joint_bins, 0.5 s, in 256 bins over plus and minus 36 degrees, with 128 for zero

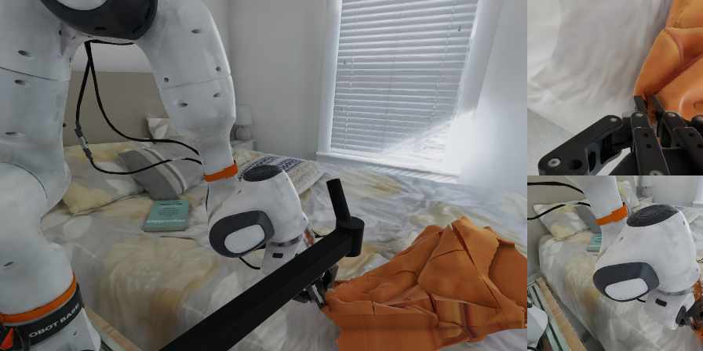R joints -46 20 1 -149 0 192 86, 382 -364 114, 29 -26 -92, 69 -61 39, 10. Camera -113 -538 585, 79 52 -32, 55 -84 0

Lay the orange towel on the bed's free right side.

128 128 128 128 128 128 128 1
